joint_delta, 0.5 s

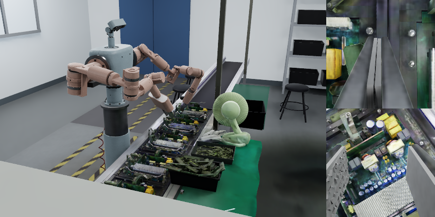R joints -8 79 4 -101 70 60 34, 374 6 203, 21 54 -81, 87 -49 -10, 39. L joints -125 -52 139 -97 -68 113 133, 321 469 72, -41 0 -91, -1 100 1, 0. Camera 946 -1677 893, -32 88 -34, 94 34 0

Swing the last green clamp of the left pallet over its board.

R500500500500500500500501 L522503500514525469529500
